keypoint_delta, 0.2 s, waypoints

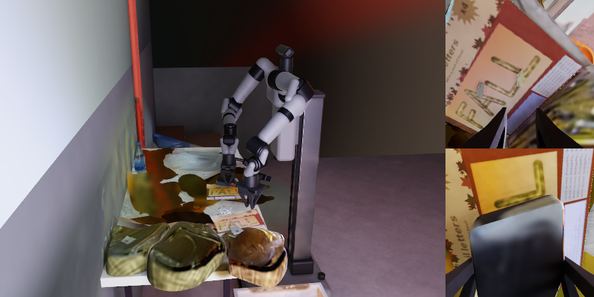R 27 772 1679, 0 100 -5, -9 -5 -99, 66. L 106 728 1354, 0 100 0, 75 0 -66, 24. Camera 840, 0 34 94, 100 0 0

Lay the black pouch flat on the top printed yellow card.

R500508500499499489502500510 L500500500503500497496500503
